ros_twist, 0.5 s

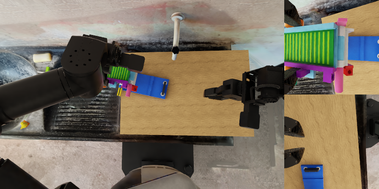R 361 -213 161, -5 41 -91, 18 90 39, 23. L 461 186 220, 2 13 -99, -98 21 1, 87. Camera 281 -5 890, 12 9 -99, 1 -100 -9

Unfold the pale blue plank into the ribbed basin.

right_twist: {linear: {x: 0.000, y: 0.000, z: 0.000}, angular: {x: 0.00, y: 0.00, z: 0.00}}
right_gripper: {position: 0.024}
left_twist: {linear: {x: 0.011, y: 0.050, z: 0.011}, angular: {x: -0.07, y: 0.01, z: 0.00}}
left_gripper: {position: 0.047}
